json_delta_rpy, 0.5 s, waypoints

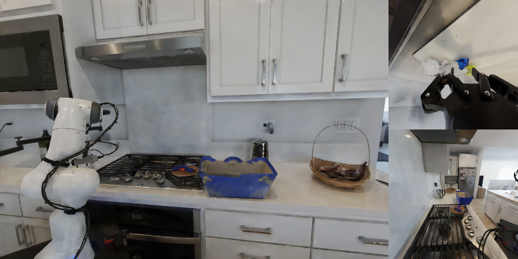R 83 719 61, -6 59 -81, -100 -10 0, 54. Camera 51 -812 519, 54 82 -17, 83 -55 -3

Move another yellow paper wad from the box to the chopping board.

{"arm": {"position": {"x": 122.8, "y": -170.4, "z": 70.6}, "rotation": {"roll": -13.0, "pitch": 0.9, "yaw": -20.9}, "grip": 0.63}}
